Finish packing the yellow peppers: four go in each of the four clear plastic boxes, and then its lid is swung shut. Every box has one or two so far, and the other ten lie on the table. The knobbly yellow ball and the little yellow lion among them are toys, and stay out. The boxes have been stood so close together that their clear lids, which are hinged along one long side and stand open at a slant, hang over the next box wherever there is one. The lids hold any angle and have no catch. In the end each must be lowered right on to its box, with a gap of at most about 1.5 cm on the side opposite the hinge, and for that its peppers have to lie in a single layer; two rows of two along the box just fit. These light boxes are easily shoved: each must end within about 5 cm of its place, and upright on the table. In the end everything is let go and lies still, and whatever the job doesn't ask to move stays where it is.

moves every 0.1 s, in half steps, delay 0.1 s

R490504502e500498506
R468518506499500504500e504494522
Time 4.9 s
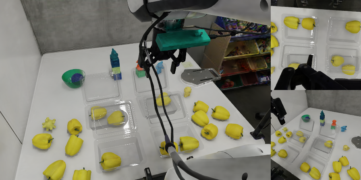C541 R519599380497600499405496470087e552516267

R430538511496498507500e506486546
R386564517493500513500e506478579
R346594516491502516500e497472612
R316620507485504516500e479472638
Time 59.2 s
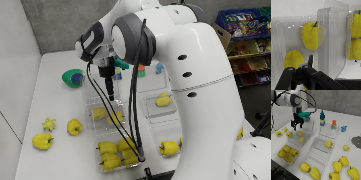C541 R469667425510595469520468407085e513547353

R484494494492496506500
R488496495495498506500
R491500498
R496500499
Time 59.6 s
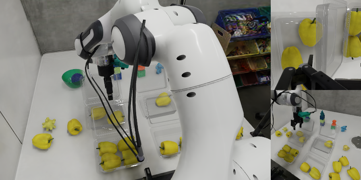C541 R468666425508594466522465409085e513548353

hold
hold
hold
hold
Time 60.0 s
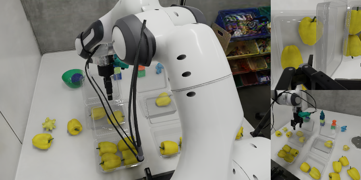C541 R467667425508594466522465409085e513549354

hold
R504524496
R510548493
R511572488501502499500
R511592488
R508588488
R505576488
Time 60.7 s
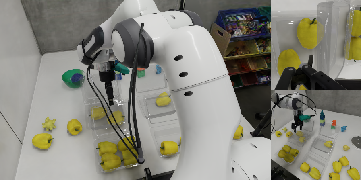C541 R469677422509593464521463410085e512552356

R505560488506502503500
R502548489506500503500
R504544487506500503500
R504542487
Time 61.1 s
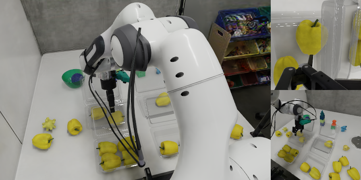C541 R469685421508593464521463409085e512555357

R502532491
R501520496
R501508493
R502498489
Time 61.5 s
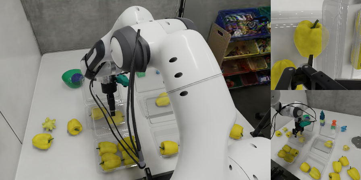C541 R470689419508593464521463409085e511556358

R505492483
R506486479
R509472476503500500500
R509462473
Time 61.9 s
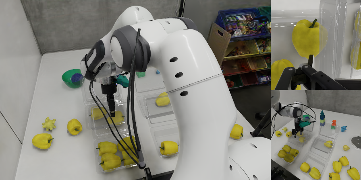C541 R470688418508593464521463410085e511555357

R512456470501500499500
R513454466
R515452457497500497500
R516452453
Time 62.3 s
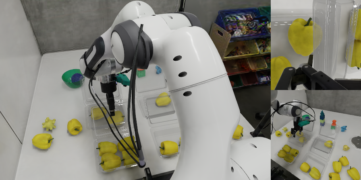C541 R470684416508593464522463410085e512551355

R518452448494502497500
R519452444494502497500
R520452440494502497500
R523452437494500497500
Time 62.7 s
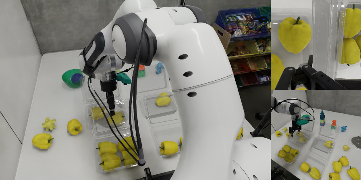C541 R471678410508592461521460411085e514546352

R524450432493500496500
R525450428493500496500
R523458440496502496500
R521466448
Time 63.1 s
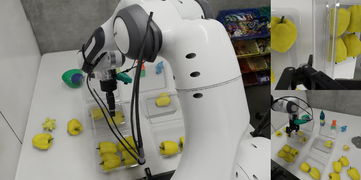C541 R472672403509590457521456413085e515541349

R520474458
R518480462498502496500
R517482464
R514484467
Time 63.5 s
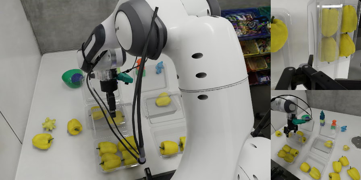C541 R474670399510589456521454414085e516538347

R512486473
R512486478
R511488483
R509490484
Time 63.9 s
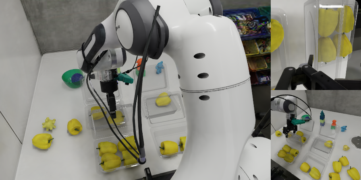C541 R474670398510589455522454414085e516537346

R509490484
R508490486
R508490488
R505494491
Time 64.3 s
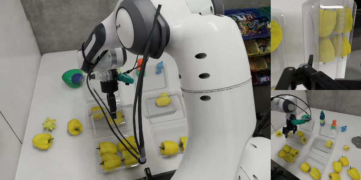C541 R475669397510589455521454414085e517536345

R503496497
hold
R500504506
R500506508
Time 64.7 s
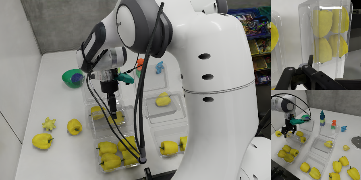C541 R475668395511589455520454414085e517535344

R499508507
R497506506
R497506503
R497504503
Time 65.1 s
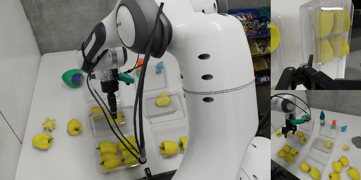C541 R475668396511589456520455413085e517535344

R499504501
R499504501
R499504501
R505498483497500500500
R510492463494500500500
R515488440
R518482421
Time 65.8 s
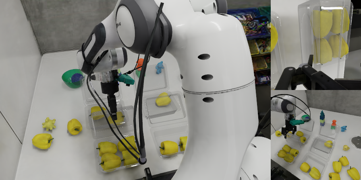C541 R476669393511588454519453414085e517534343

R520478407
R524478397503498503500
R521478418
R522488420513500504500
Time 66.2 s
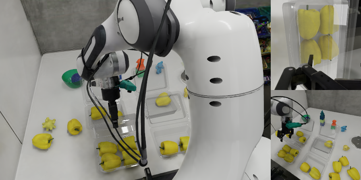C541 R478669381511588454520452414085e519529337

R522498420520500505500
R523514413529500507500
R526524404533500509500
R521514424524500506500
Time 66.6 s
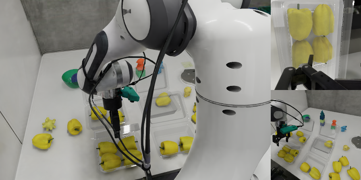C541 R480673372508593464521463409085e521524330

R521518433523500505500
R519524444524500506500
R515536448527500506500
R515544446527500506500
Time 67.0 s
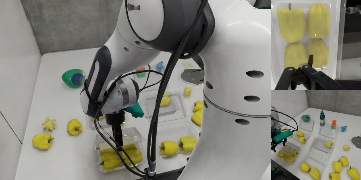C541 R483678363505597476522476405085e522521324

R512548449524500506500
R511550456520500505500
R507546466516498504500
R503546476509498502500
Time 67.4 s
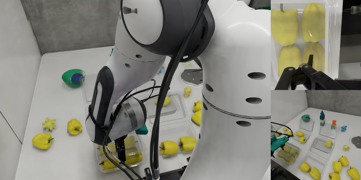C541 R485685357502599488521488403085e519521324

R499542483
R498538490
R495534493
R494526495
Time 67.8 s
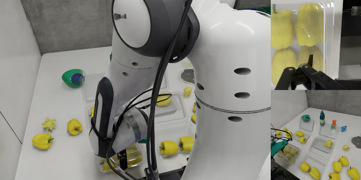C541 R486691355502599490521490403085e516524327

R491524495
R490522496
R490524496
R487524496
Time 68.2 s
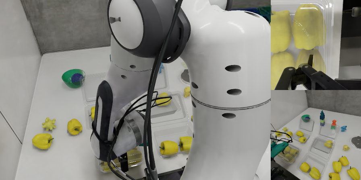C541 R487694354502599490521490403085e514526329

R486520498
R487516499
R486510501
R486508501
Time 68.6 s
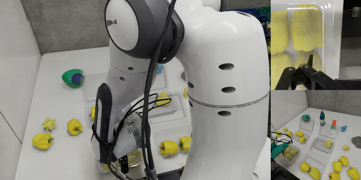C541 R487695353502599490522490403085e513527330

R486506501
R487506499
R490506499
R493504499
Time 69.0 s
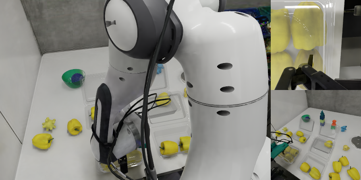C541 R485695353502599490522490403085e513527331

R497502500
hold
hold
hold
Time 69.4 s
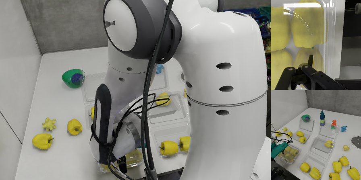C541 R485695353502599490523490403085e513528331

hold
hold
hold
hold
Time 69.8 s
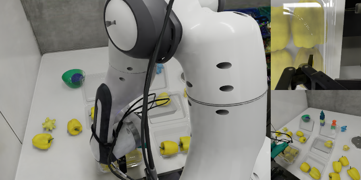C541 R485695353502599490522490403085e513527331

R501480501
R500458503499502499500
R478448521501514499500
R458440540501524499500
R450442546503528497500
R441452552503530497500
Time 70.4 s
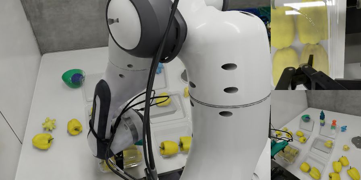C541 R480691358501600490514490401085e514526329

R436460552503534497500
R437468551503534497500
R431474554500536497500
R429482557500536497500
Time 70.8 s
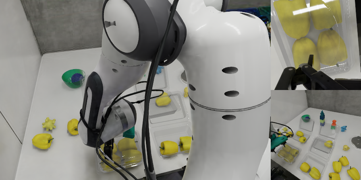C541 R471687367500600493498493400085e512526328

R430488555500534497500
R429490557500536497500
R426492557500538497500
R426492554500536497500
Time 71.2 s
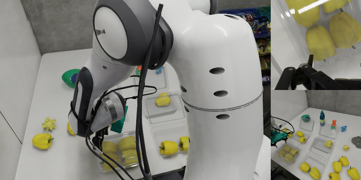C541 R462686376499600494480494402085e508529329

R423490557500536497500
R420490557500536497500
R422490556500534497500
R420490557500536497500
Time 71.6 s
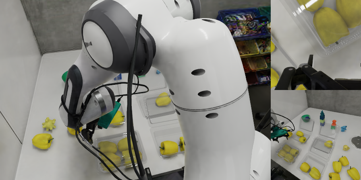C541 R452687385499600496463496407085e503534331

R417490557501536499500
R420490554500536500500
R416490556500536500500
R415490557499536499500
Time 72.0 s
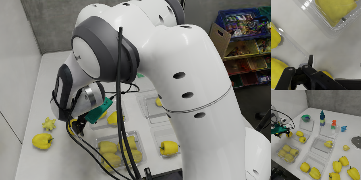C541 R442687394499600498447497415085e497540333

R416490556500534497500
R413490556501534499500
R417490551501534499500
R421490544500530500500
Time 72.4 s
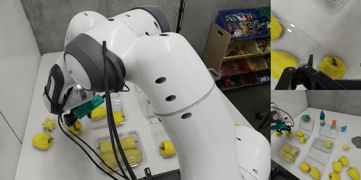C541 R433688403499600499433499426085e492547335

R431488537500524500500
R440486529499520499500
R447484522499518499500
R451482515497514500500
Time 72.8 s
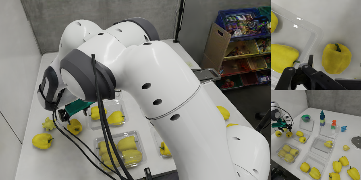C541 R426689410500600500425500434085e488554337

R455482510499512501500
R458480507499510501500
R462480506499508501500
R462478503497508500500
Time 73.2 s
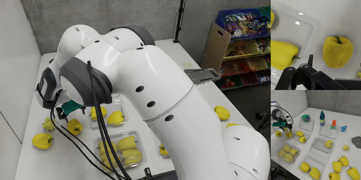C541 R423690413500600501421500438085e486557338

R463476501497508500500
R466476499497506500500
R470474494
R474474490
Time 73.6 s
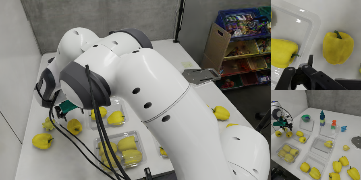C541 R421691414500600501419500441085e486560339

R477472487
R478472485
R480472487
R481474488
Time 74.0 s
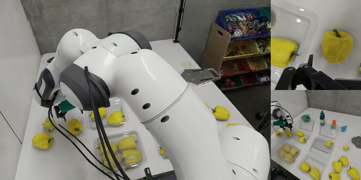C541 R420690414500600500419500442085e485560338

R490480491
R497486494
R506492497
R507494498
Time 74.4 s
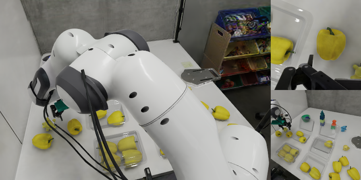C541 R418688413500600500419500441085e484560337

R507496498
R504498496
R504500496
R504500496
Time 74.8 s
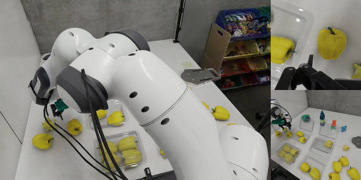C541 R418687413500600500419500442085e484560337

R503500497
hold
hold
hold
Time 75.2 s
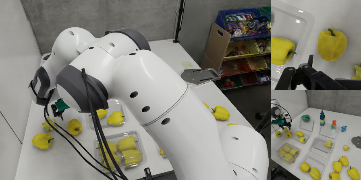C541 R419687413500600500419500442085e484559337

hold
hold
R499524499501500501500
R498544496501502501500
R499572499
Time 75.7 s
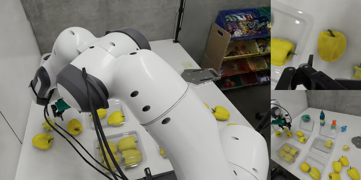C541 R419688412500600499419499442085e484560337

R496596502503504500500
R493594507
R491588513
R484578518506504503500
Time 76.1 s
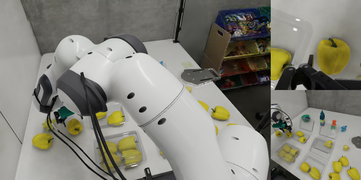C541 R421699409501600498418500442085e483564338

R481564521506504503500
R481554521504502504500
R481540521
R481528521
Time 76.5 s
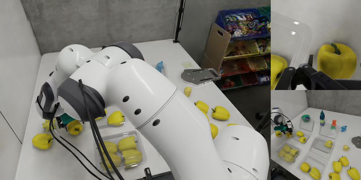C541 R421706410501600498418500443085e482569339

R482520519504502501460
R484516518504502501460
R485516516504502501460
R486516515504502501461
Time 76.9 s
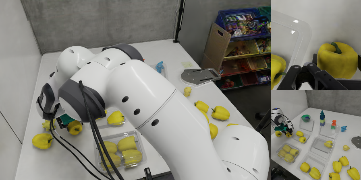C541 R420706410500600499418499443064e482570340

R489516512504502501470
R493518510503502500474
R496518507503502500474
R499516507503502500474
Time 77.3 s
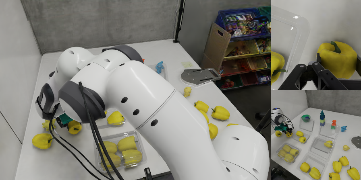C541 R418706412499600499418499443061e481571340

R502516504
R503516503
R504516501
R504516501
R504494501
R504470501
R507440504501490499490
R513410507501480499490
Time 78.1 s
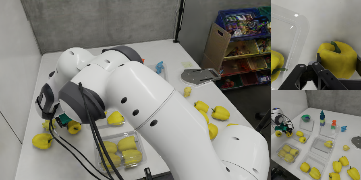C541 R418706412499600500418499443061e482571340

R529394513501464499490
R550388516500454497490
R577400517497448494490
R594414519495446493490
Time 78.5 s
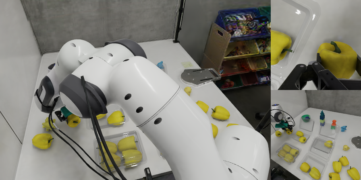C541 R420696418498600503429500430061e484565341

R600428519494444495490
R597438516493442496490
R595446515493442496490
R593450515494442495490
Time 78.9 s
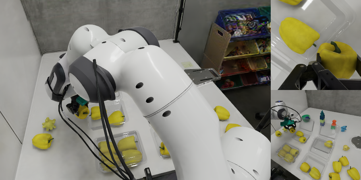C541 R432690426498600502449501414061e491559345

R591454513496442496490
R590456515496440496490
R588458516494440497490
R589460519496440499490
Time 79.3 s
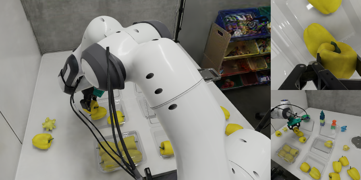C541 R444688433499600502474501403061e497557349

R589464519496442499490
R586466519497444497490
R563468506497456497490
R554470501497460497490
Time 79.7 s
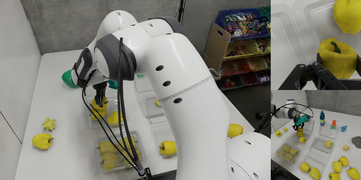C541 R457688440499600501498501400061e504556353

R547470497497462497490
R544472497497464497490
R542472495497470497490
R538472494497474497490
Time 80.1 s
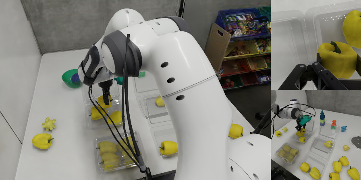C541 R462688443499600501513501401061e507556355

R532474492497476497490
R528476490497478497490
R526476489497480497490
R525478490497480497490
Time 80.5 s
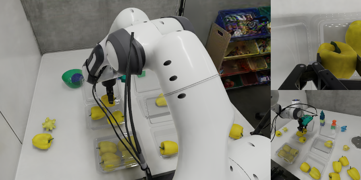C541 R465688445499600501520501402061e509556356

R525480490497480497490
R524480489497482497490
R518480487497486497490
R512480484497490497490
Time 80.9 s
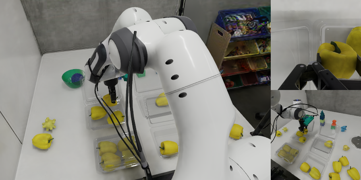C541 R468688446499600501525501403061e510556357

R509480481497490497490
R508480483497492497490
R508480483497492497490
R509480484497494497490
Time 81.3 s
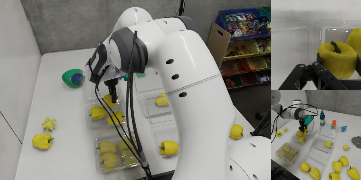C541 R468688445499600501527501404061e511555357

R508480486
R508482488
R504488493
R503496494
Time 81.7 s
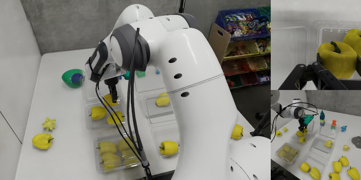C541 R469685444500600500529500404061e512553356

R501502499
R499506501
R499504504
R497504506
